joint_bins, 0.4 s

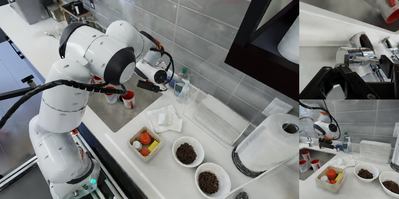R joints -5 32 22 -116 94 151 -109, 623 265 265, 34 72 -61, -64 65 41, 56. Camera 76 -370 1047, 41 45 -79, 74 -68 0

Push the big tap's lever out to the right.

127 132 125 132 124 125 129 160
